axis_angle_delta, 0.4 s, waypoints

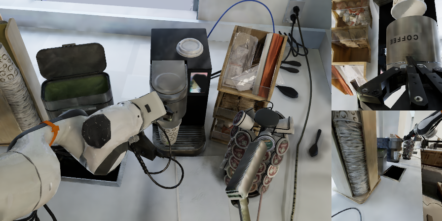R 593 -318 299, 76 -35 -54, 40 92 -2, 0. Camera -86 -388 1039, 66 6 -75, 9 -100 0

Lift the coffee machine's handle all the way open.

position: 1.0 0.1 5.0; rotation: 0.67 0.09 0.74 1.7
